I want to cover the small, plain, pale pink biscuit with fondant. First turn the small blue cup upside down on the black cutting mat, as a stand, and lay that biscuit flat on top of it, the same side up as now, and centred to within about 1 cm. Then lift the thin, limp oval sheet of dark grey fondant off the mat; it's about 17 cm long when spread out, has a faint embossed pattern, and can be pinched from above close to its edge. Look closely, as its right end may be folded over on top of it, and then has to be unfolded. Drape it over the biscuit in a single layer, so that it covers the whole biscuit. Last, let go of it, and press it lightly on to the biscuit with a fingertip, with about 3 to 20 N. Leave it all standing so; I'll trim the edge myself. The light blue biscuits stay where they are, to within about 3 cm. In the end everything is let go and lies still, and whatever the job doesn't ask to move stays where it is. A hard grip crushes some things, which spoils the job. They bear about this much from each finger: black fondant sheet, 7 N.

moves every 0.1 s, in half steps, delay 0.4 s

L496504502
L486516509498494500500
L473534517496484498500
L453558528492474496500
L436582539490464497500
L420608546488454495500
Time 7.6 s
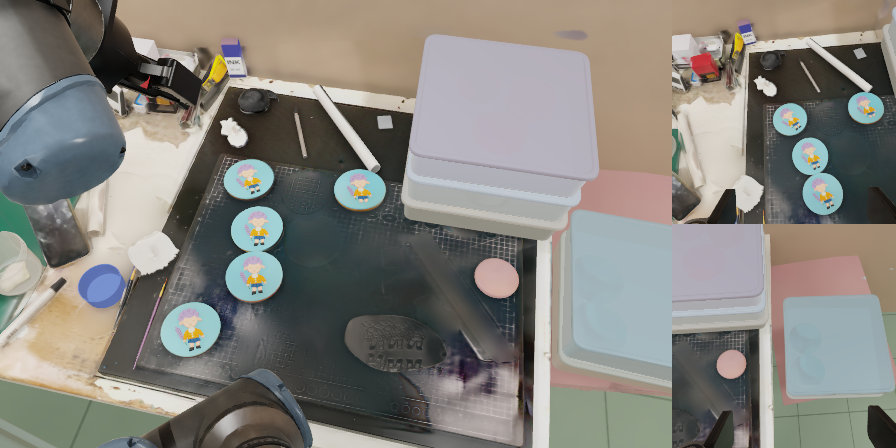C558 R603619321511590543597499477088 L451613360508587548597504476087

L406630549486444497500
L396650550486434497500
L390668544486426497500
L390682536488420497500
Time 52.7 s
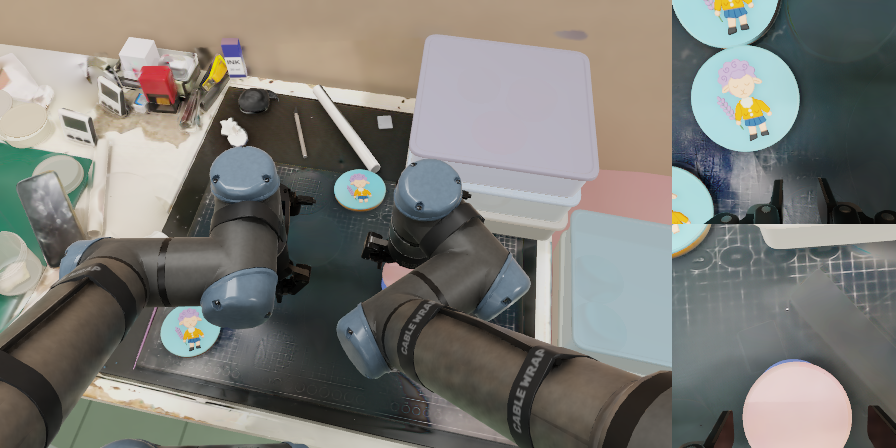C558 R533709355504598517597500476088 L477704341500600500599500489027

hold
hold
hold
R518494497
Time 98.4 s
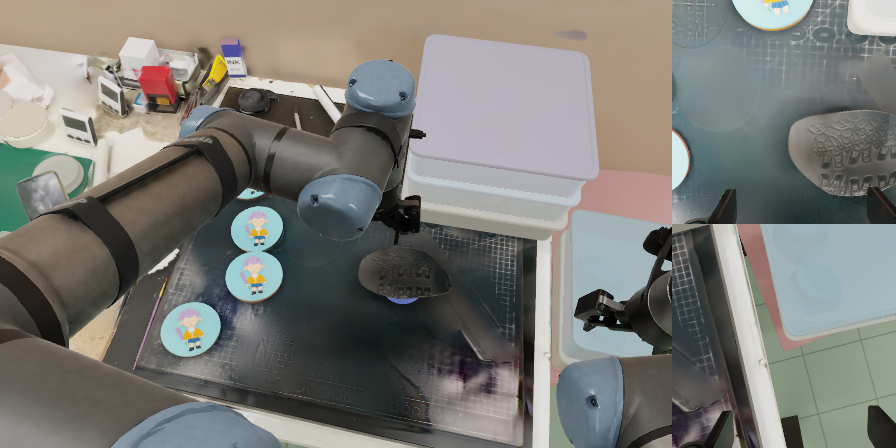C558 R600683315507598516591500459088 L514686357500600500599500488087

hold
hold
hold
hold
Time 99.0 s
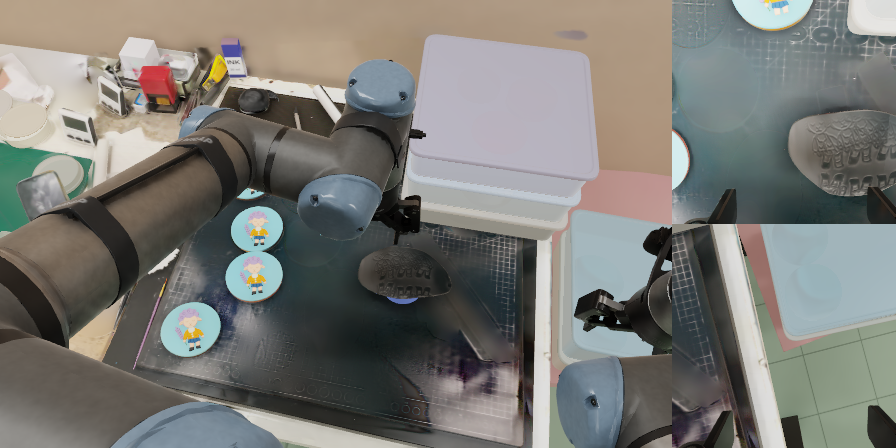C558 R600683315507598516591500459088 L514686357500600500599500488087

done
